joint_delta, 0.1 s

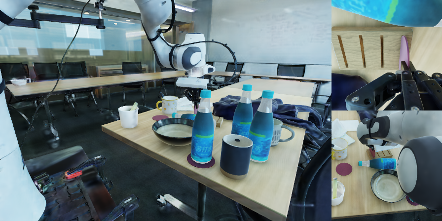R joints 12 45 1 -90 4 150 -17, 743 183 83, 23 11 -97, -42 91 0, 4. Camera 91 -380 325, 60 74 -30, 78 -62 0

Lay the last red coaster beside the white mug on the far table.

R501476498500499476503496
